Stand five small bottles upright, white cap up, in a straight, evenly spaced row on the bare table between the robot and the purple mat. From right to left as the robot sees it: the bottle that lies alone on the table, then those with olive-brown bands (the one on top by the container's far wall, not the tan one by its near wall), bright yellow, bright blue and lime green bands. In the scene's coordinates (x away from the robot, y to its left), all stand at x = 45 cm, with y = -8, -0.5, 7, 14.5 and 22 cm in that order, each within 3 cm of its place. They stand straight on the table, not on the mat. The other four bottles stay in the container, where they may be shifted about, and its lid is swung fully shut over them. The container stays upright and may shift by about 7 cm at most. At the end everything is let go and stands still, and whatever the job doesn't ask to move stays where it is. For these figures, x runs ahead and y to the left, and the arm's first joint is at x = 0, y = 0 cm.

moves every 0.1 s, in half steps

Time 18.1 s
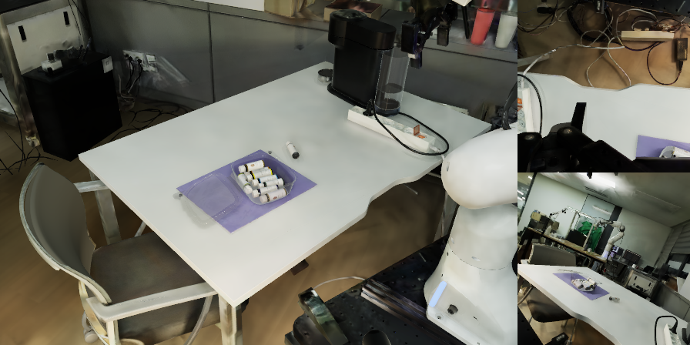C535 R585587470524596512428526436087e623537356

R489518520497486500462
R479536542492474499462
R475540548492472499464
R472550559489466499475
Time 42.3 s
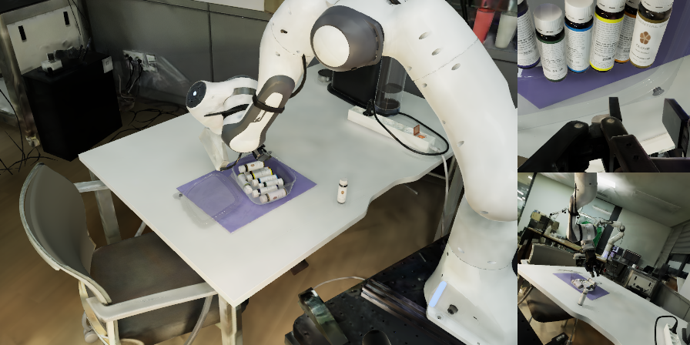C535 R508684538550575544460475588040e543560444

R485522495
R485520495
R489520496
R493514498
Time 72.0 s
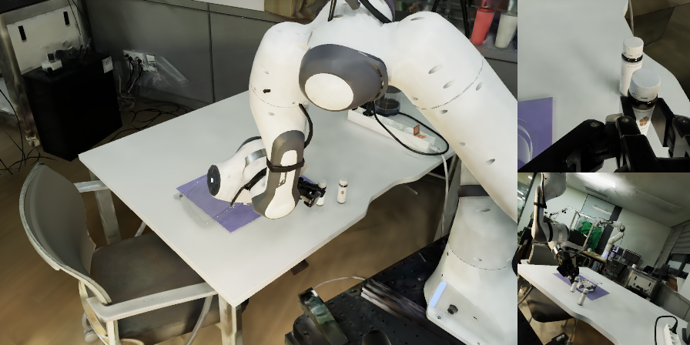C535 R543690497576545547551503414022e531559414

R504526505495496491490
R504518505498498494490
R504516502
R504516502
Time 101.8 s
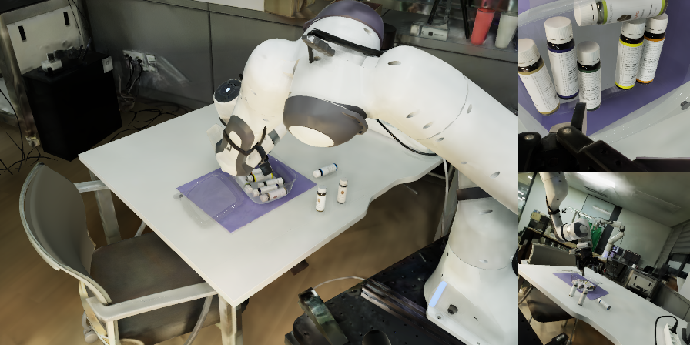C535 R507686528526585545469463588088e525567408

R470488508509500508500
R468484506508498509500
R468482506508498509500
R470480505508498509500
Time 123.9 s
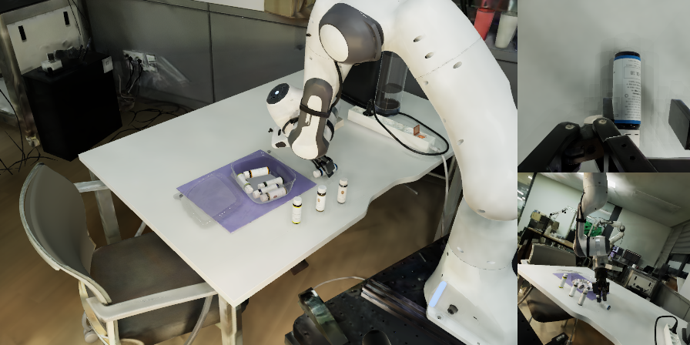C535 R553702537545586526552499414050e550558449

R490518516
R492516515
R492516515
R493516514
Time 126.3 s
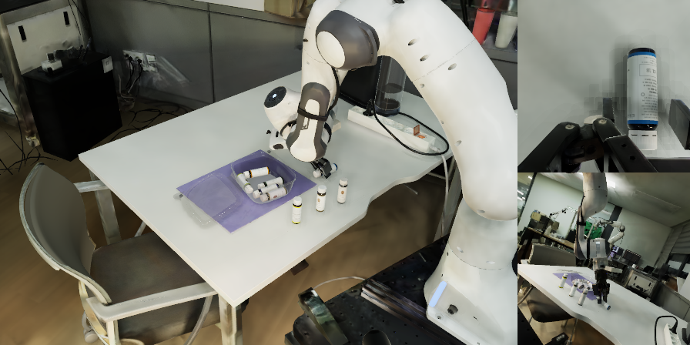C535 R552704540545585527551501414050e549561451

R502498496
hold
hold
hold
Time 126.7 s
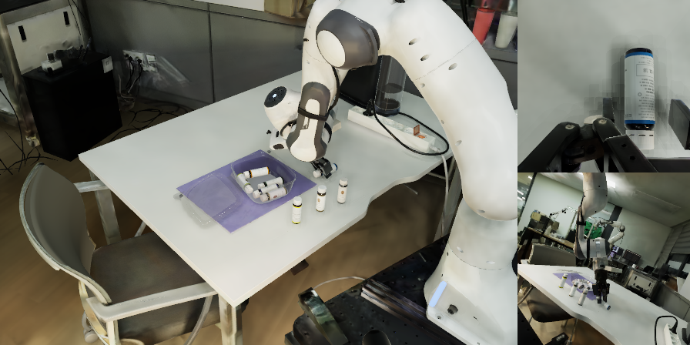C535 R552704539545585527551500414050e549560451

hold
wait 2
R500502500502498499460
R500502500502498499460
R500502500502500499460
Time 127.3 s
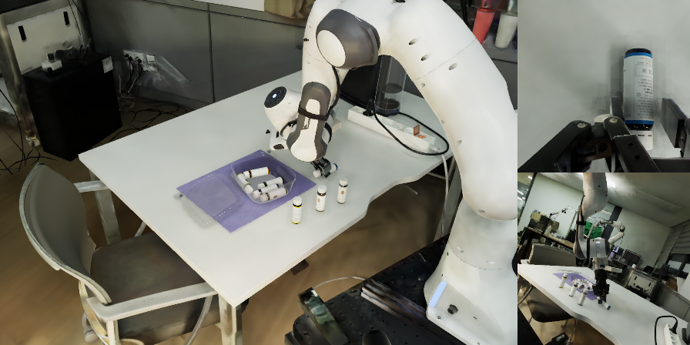C535 R552704539545585527551500414032e549560451

R498500501500500500463
R500500503502500499473
R500500503500500500477
R500500503500500500477
R500500503500500500477
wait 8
R498486501
R498470501
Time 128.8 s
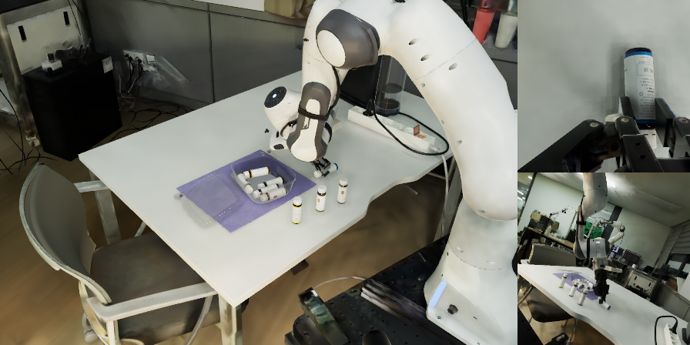C535 R552704539545585527551500414023e549560450

R496456498507514502490
R496444493514530504490
R493442482521542506490
R489444472523548509490
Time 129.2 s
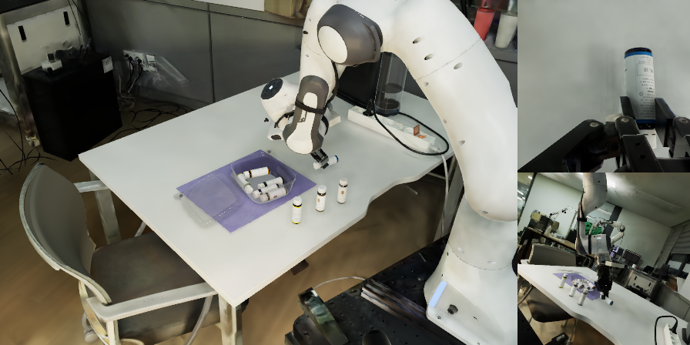C535 R551697541548583528540508409023e548557447

R487450464525550507490
R489454457525550507490
R488458452525550507490
R488460452526552509490
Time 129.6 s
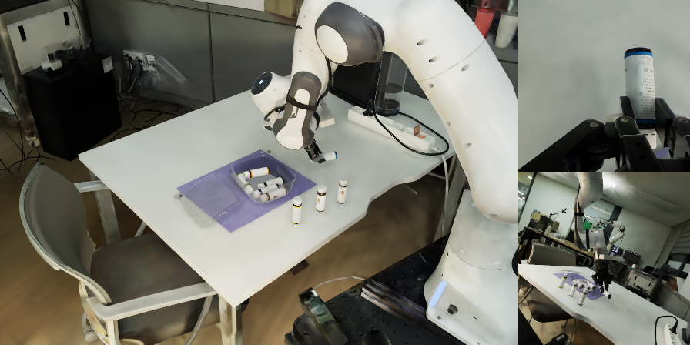C535 R548690537552581528518521404023e546554441

R486462451526552509490
R485462452528550510490
R484464451529550509490
R482466449529550509490
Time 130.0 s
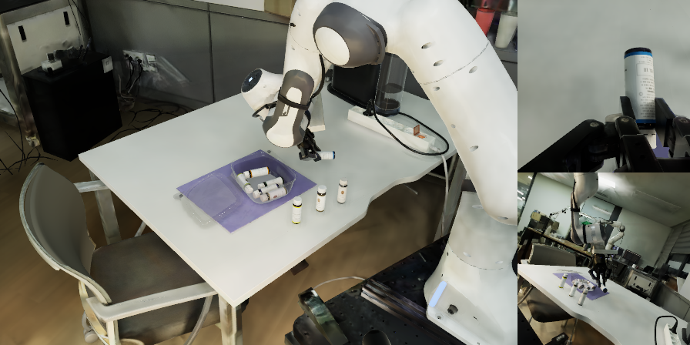C535 R545684532555579527494536407023e544552435

R484468448529550509490
R482470449529550509490
R482472449531548508490
R482472449531548508490
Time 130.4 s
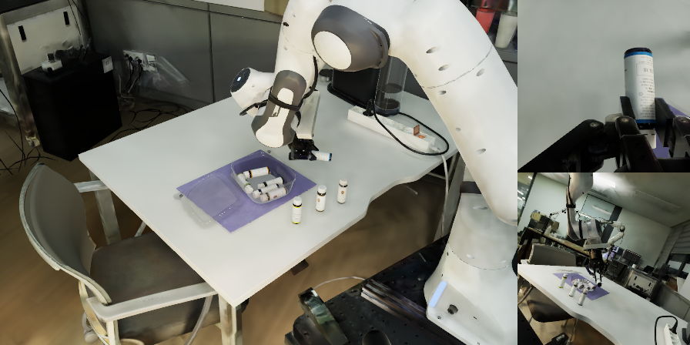C535 R541680527559576526472550418023e542550429

R481474448531548508490e501482467
R481476448531548508490e501484470
R480476449532548509490
R479476452533548508490
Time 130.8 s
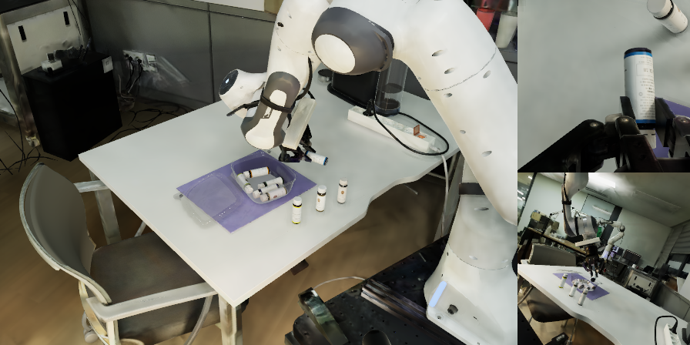C535 R538677521562574525456559433023e541549425

R478478450533548508490
R477478452535546507490
R475480453535546507490
R475482453535546507490
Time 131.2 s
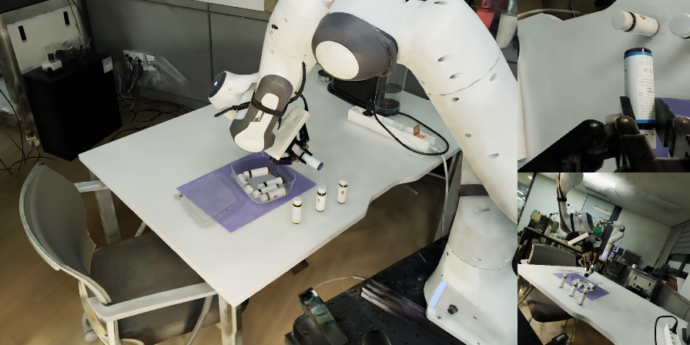C535 R534674513565572523440568459023e539549419

R475484456536544505490
R473486457536544505490
R473488460538544504490
R472490461538544504490
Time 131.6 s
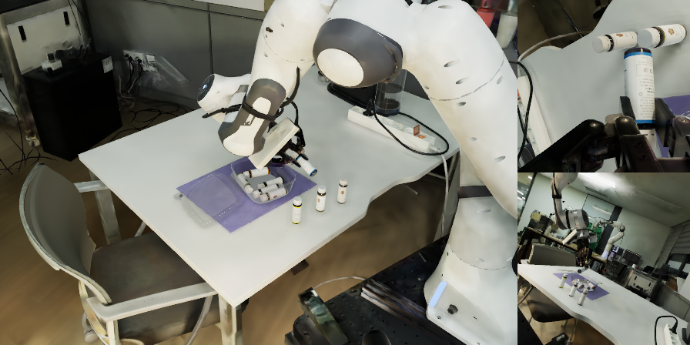C535 R530671506568570522431571485023e538549413

R471492464539544503490
R470496465541544501490
R470500465541542501490
R470502465543542500490
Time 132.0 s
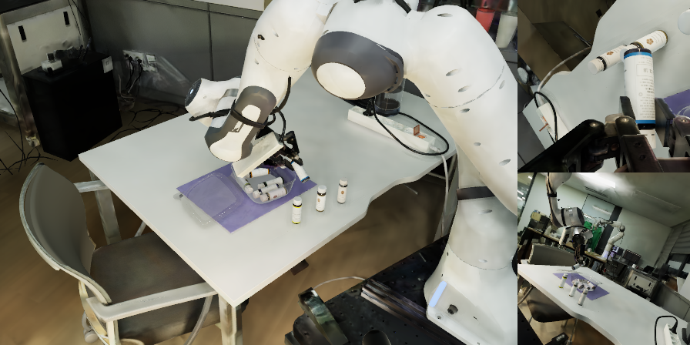C535 R526670499571568520429570513023e536551408

R470504465543540500490
R468506467543540500490e472536477
R468508467543540500490e472538477
R468510467543540500490
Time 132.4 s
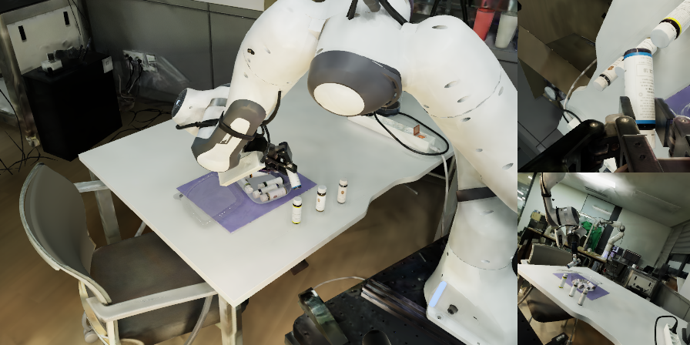C535 R522670493574565520434563540023e533554404

R470516465543540500490
R468520467543540500490
R470526468544538499490
R472528471545538500490
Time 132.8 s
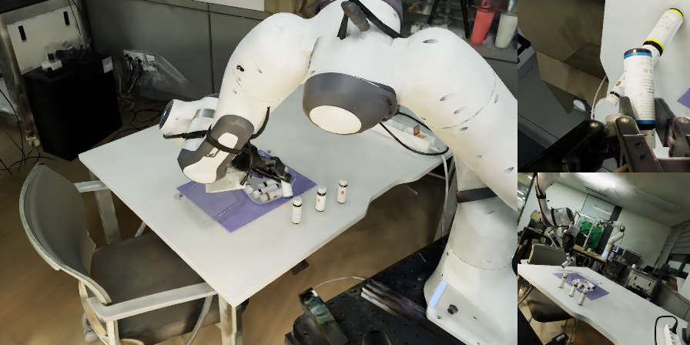C535 R518672486576562518443552564023e530559400

R473534475547538499490
R475538477547538499490
R476544481547536499490
R478548484546536498490
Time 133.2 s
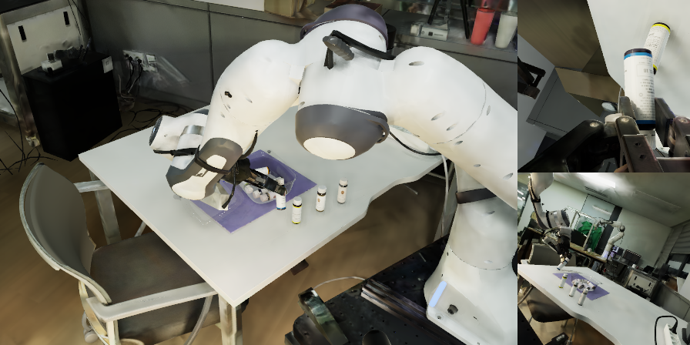C535 R515676481579559517456535583023e526566396

R484552490546534498490
R485554495547534499490
R489556499548534498490
R491556502547532499490
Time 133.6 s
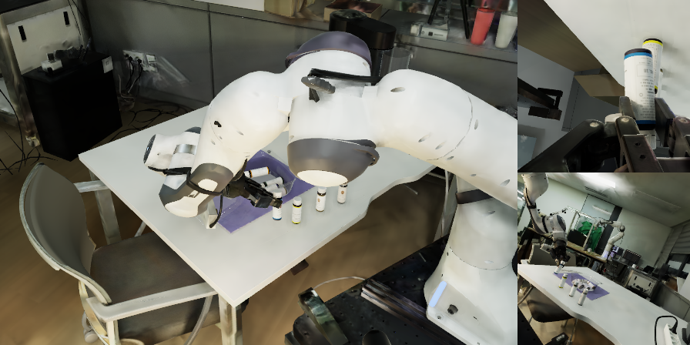C535 R513683478582555516471515595023e522575394

R494544505536524498490
R495540507524516497490
R495534507514510498490
R494532505509508498490e490534516
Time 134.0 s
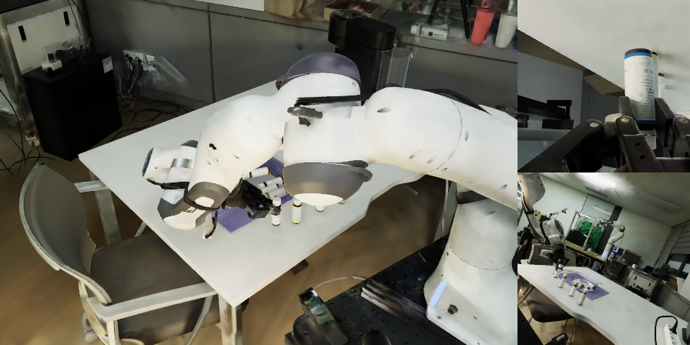C535 R513688479583553517478503598023e520582393

R495530504507508499490
R497528503504506499490
R498530501501506502490
R498532501
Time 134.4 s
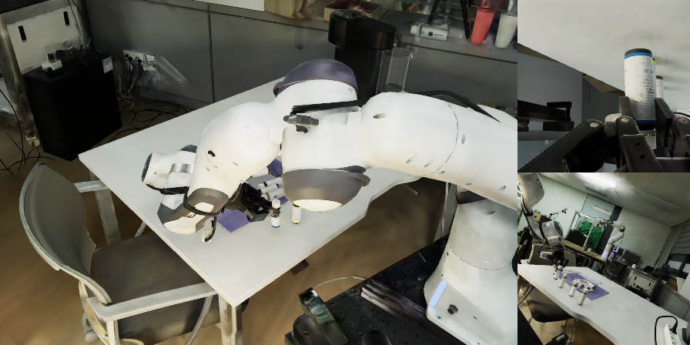C535 R513690479584552518479500598023e520584394

R498534501
R497532503
R497530503
R497526503
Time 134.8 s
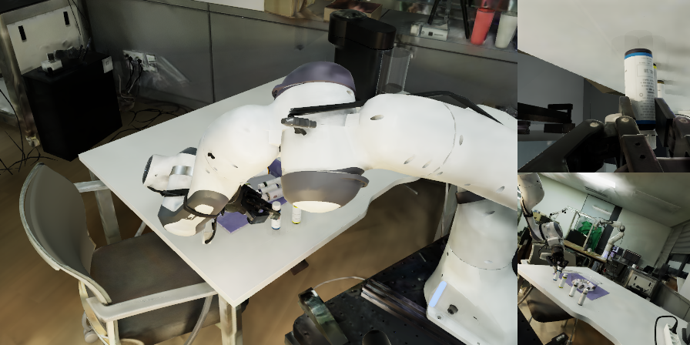C535 R513692479584552517479501598023e520585394

R496522501
R496520501
R496520501
R497518503
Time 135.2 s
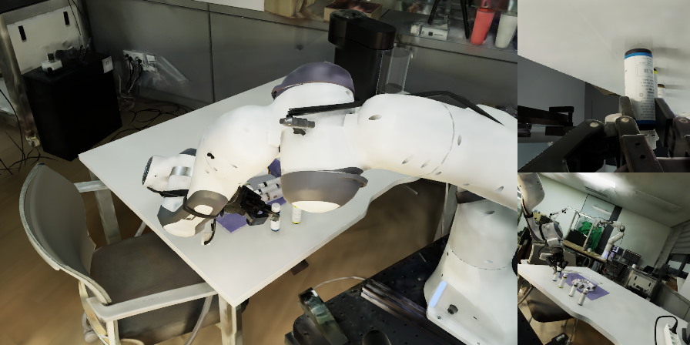C535 R513693479584552517480501598023e520586395

R500512503
R500506503
hold
hold
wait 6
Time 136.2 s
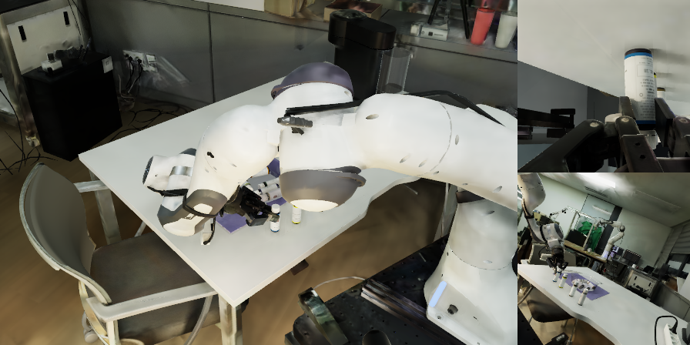C535 R513694479584553516481501598023e519586396

R500502500500500500517
R502498499500500500517
R502498499500500500517
R502496499500500500510
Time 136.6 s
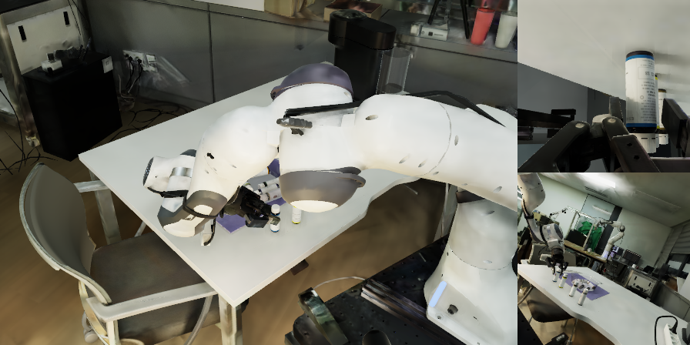C535 R513695479584552515481501598039e519587396

R485478497
R469458495
R458444494491492508500
R455434494482486516500
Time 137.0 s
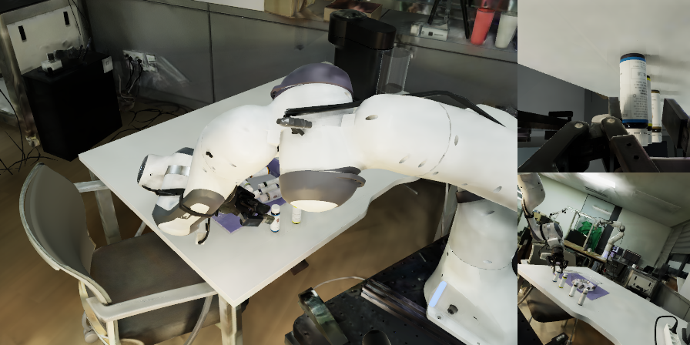C535 R508693479582555517479501598040e520585396

R463428500471478522500
R470428508467472529500
R486432517464468531500
R498440523462464533500
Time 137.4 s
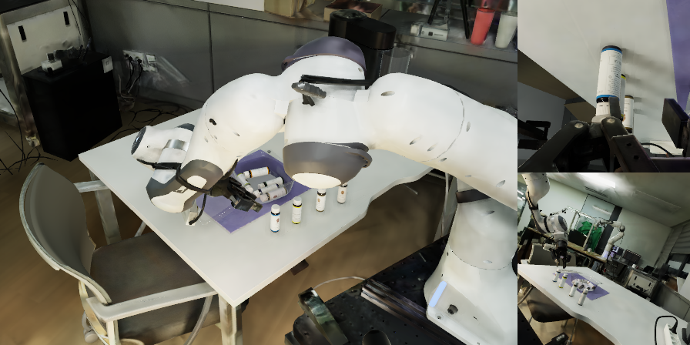C535 R501687482573566518469509595040e522577397

R509448526464462531500
R515456529464460531500
R519464531467456532500
R520468533468454530500
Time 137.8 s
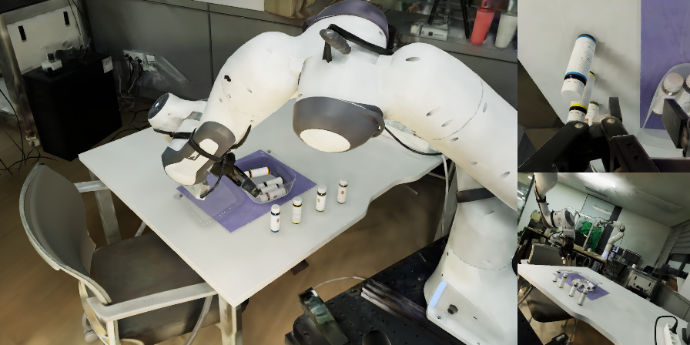C535 R498682491556581520448516584040e527563401

R523472533471452531500
R523474530472452529500
R524480527474450531500
R522482526477450531500e578408557
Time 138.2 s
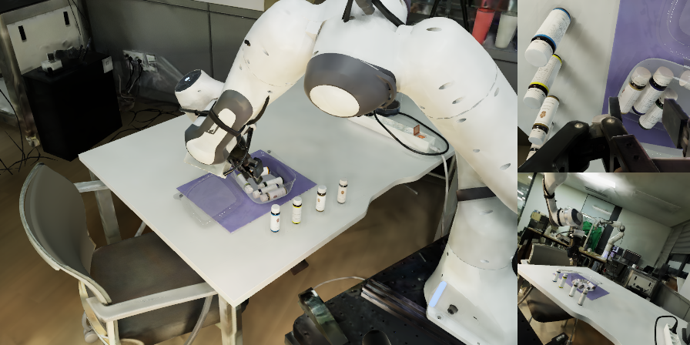C535 R499680499541589521431515571040e533554405

R521486524478448532500
R521486524481446533500
R522486526485444532500
R521486524488444532500
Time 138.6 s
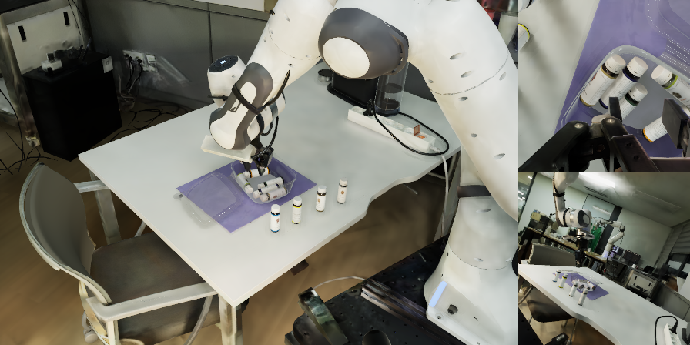C535 R500679508521595522415507552040e540547415

R520490520489444530500
R517492520491444532500
R518494521495444531500
R518494524498446531500
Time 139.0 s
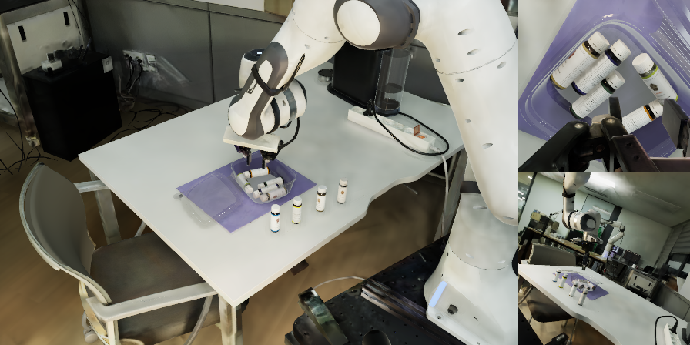C535 R501680517497598521404491527040e550542428

R518496524503446531500
R517500525505444530500
R517504525509444529500
R516506528514446528500
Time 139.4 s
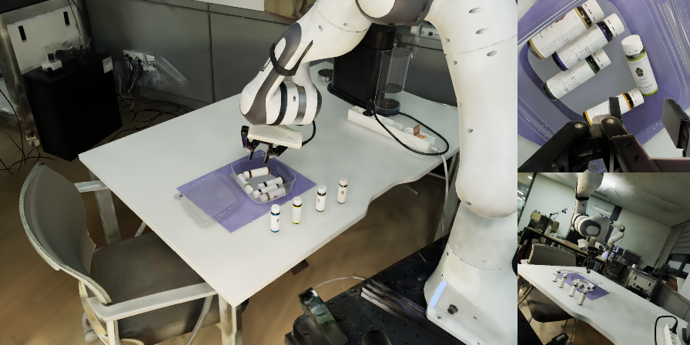C535 R501681524475595520404474503040e562542443

R513514524517450525500
R509524519517454522500
R504532510514460517500
R497532500511472509500
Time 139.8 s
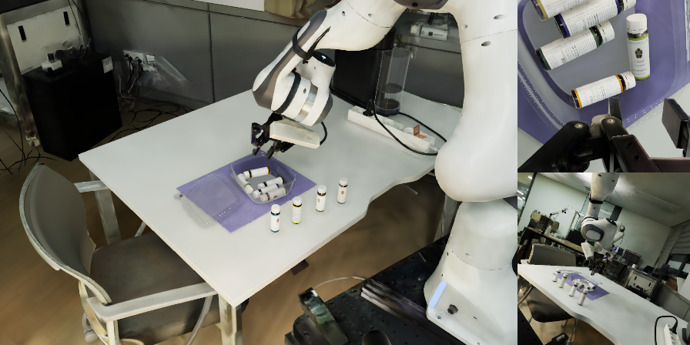C535 R503681530459589520409462484040e577545456

R489532494508478506500
R483532486508482503500
R479532481508482503500
R484532482508484503500
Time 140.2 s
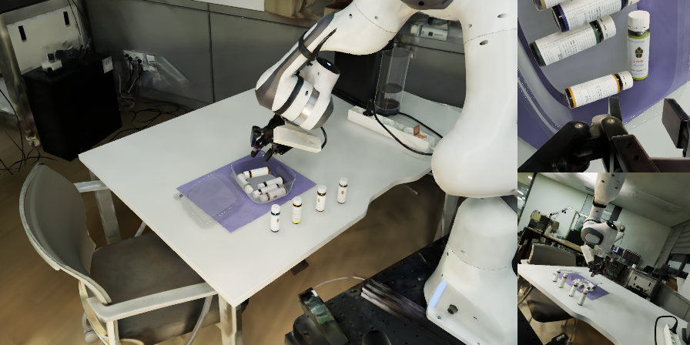C535 R502683531455587520411459478040e582548461

R488534484508484503500
R493532485507484502500
R495528485506486500500
R494522484504488499500
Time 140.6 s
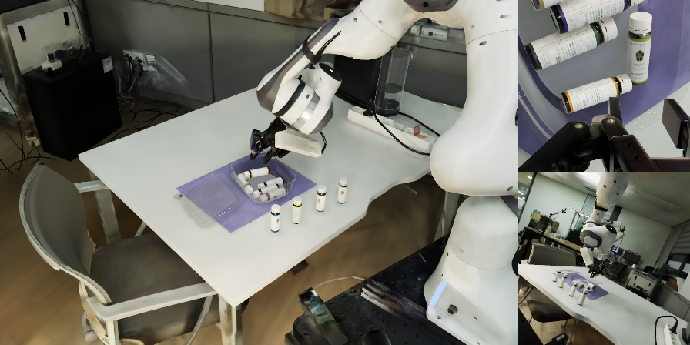C535 R501685531451585520413457475040e586552465

R494518484505488496500
R494516481505488496500
R496514480505488496500
R496514480503488495500
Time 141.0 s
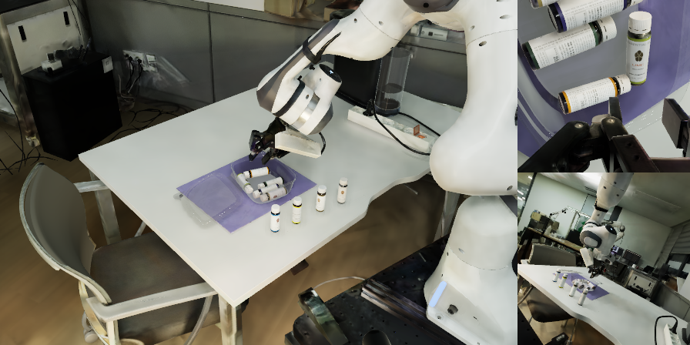C535 R500686531450585520414456473040e586554466

R500514482503490495500
R503512485503494495500
R506508489
R508504493
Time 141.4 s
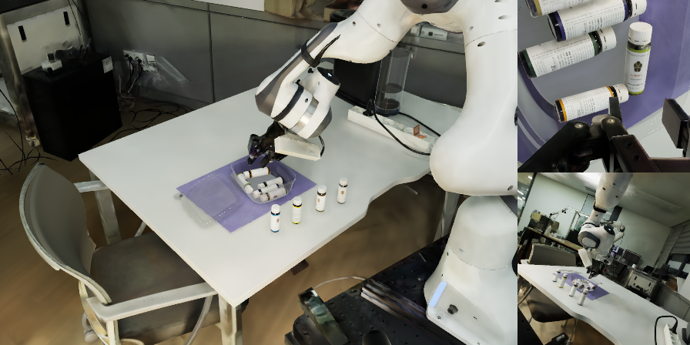C535 R499688529451585519415458470040e586554466

R506502498
R506498500
R504496502
R503494500
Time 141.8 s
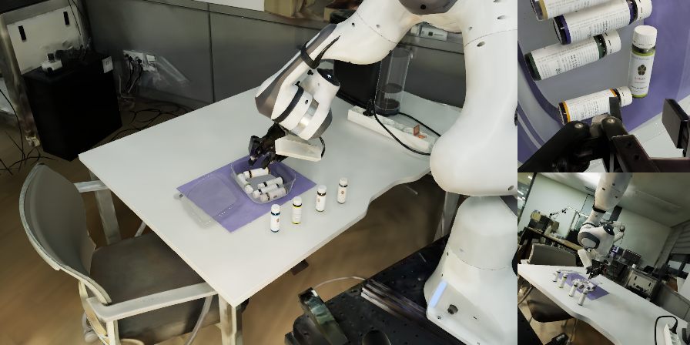C535 R500688528452585520414459469040e585554466

R501494502
R500494500
R500494500
R500496497
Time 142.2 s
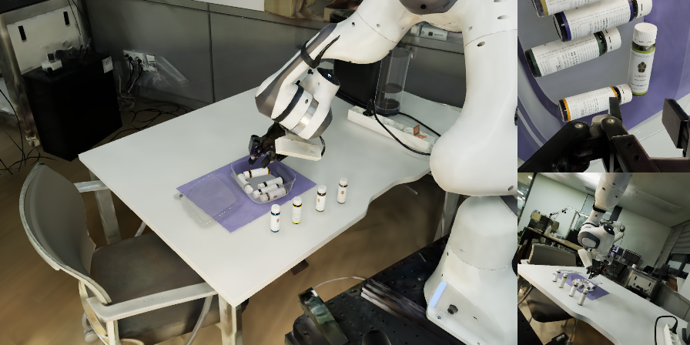C535 R500688529452585520414459469040e585554466

hold
hold
hold
hold
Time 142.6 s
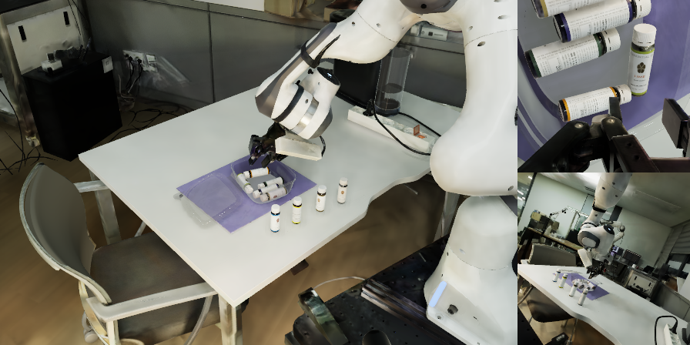C535 R500688528452585520414459469040e585554466

hold
hold
hold
R497504500498500501491
R493510498498498501491
